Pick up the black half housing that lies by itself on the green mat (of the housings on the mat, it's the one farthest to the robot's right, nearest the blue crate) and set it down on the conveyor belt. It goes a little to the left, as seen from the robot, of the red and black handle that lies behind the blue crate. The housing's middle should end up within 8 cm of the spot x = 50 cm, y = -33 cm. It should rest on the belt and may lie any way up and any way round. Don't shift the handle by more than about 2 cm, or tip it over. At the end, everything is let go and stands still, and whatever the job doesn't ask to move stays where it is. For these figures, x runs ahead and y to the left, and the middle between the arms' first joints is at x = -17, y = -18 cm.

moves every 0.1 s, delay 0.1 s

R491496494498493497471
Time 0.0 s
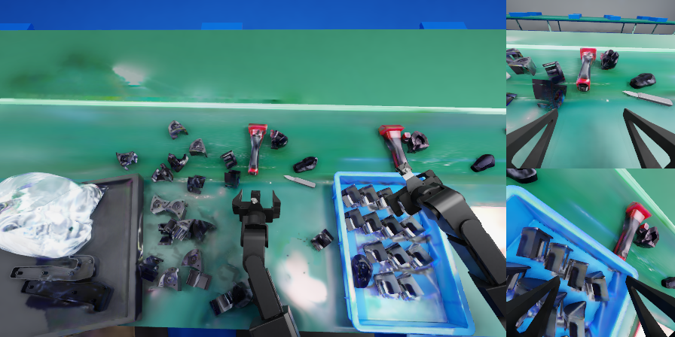C564 R609681320500583556582468547099e659662237 L499692323505536593600498496099e510689203

R480493488496486495471
R475487487497483495484
R475486487498483495500e510478522
R475489486497483495500e511474524
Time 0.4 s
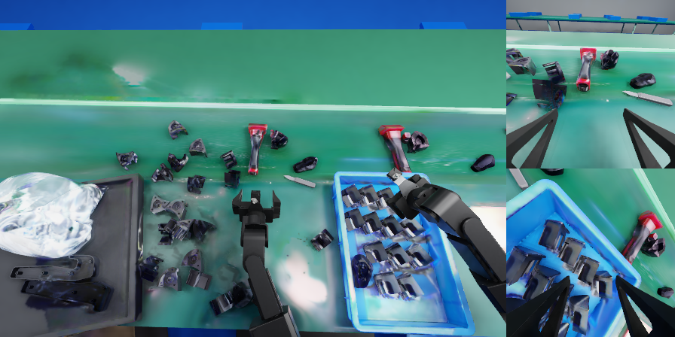C564 R601679316496587550570467563069e660659241 L499692323505536593600498496099e510689203

R477489486497483493500
R474491486497483494500
R472493484496482495500e501477527
R471493484496482496500e502467533
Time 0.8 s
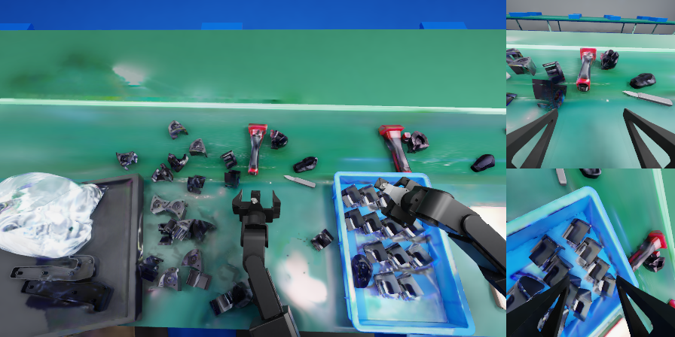C564 R593676310494591542550466580069e662651249 L499692323505536593600498496099e510689203

R475491486498482494500
R478496484497483493500
R473499482495482494500e491469533
R473497483496482494500e487468535
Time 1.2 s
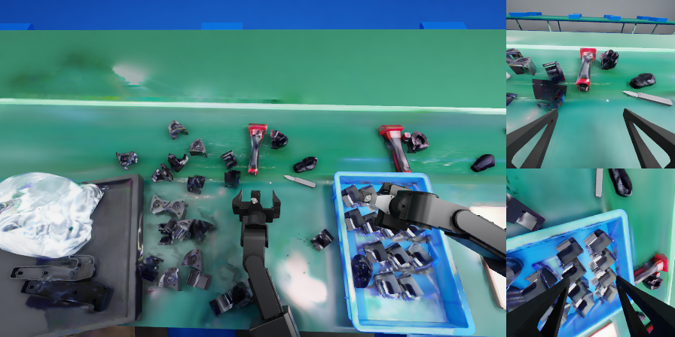C564 R584675304492594534526469591069e662640261 L499692323505536593600498496099e510689203

R473496485497482494500
R470500481495481495500
R470502481495482495500e475479530
R473502485496483494500e473476530
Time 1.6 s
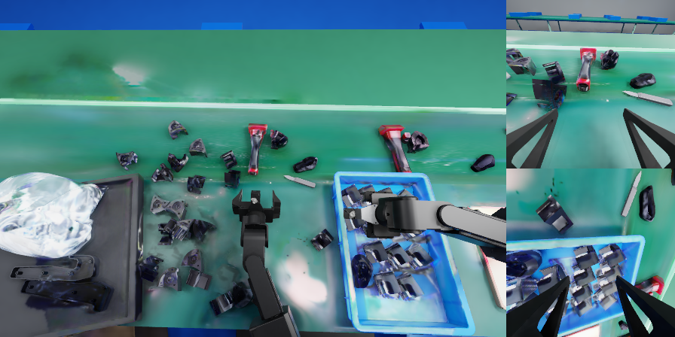C564 R574674297493596525500475597069e655630273 L499692323505536593600498496099e510689203

R475502487497483493500
R474506485495483494500
R474508483494483494500e466482525
R475507487496484494500e463476525
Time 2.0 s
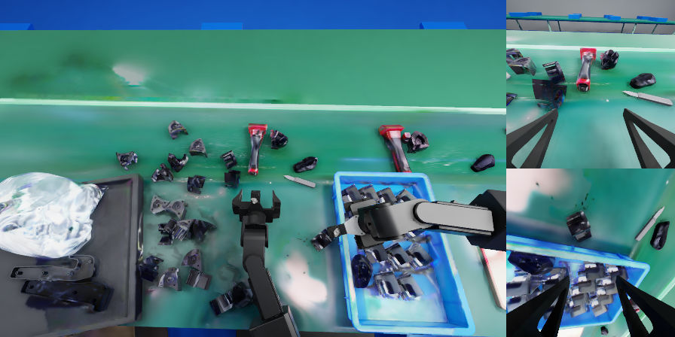C564 R564675290496598517474483595069e645623283 L499692323505536593600498496099e510689203

R476506488497483493500
R485506491497491496500
R486508492497492497500e475483513
R488509491497490496500e472476514
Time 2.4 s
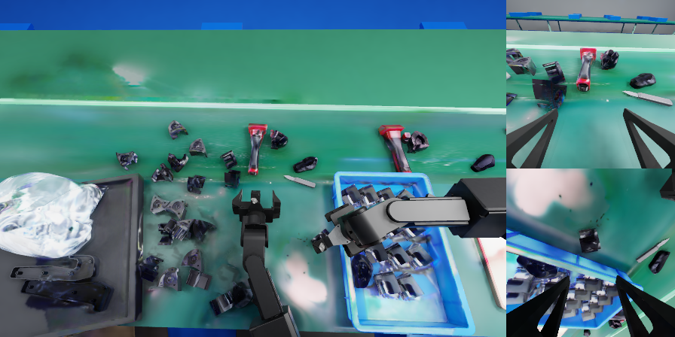C564 R556678285500599510455491589069e631616292 L499692323505536593600498496099e510689203

R486505494499489495500
R488502494498494498500
R493506495498496498500e480482507
R493506494498495498500e477476508
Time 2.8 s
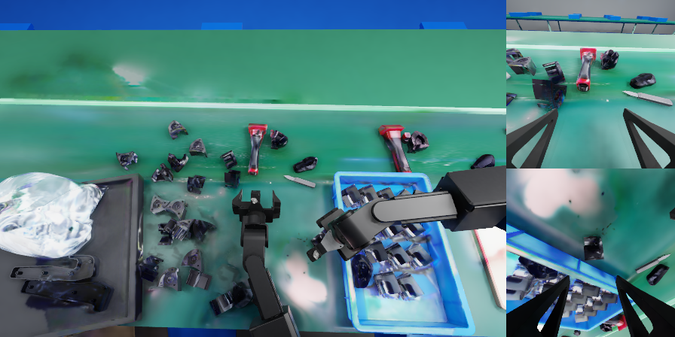C564 R552679283503600509446494584069e624611295 L499692323505536593600498496099e510689203

R493502498500494496500
R491503496499495498500
R493506495498496498500e478483504
R492505494498496498500e475479504
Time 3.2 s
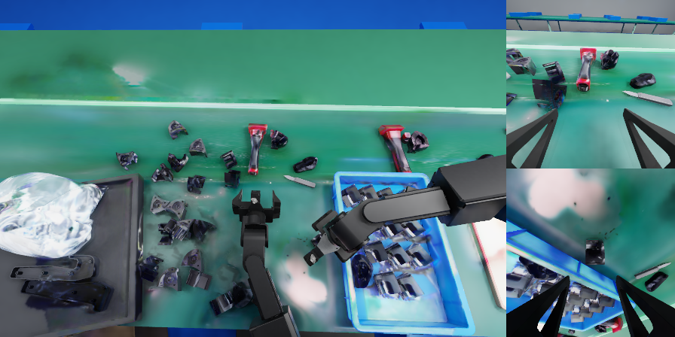C564 R550681282505600507440498580069e618604297 L499692323505536593600498496099e510689203

R494501499501495497500
R495502499
R498503497e493496501
R498502498e494496501
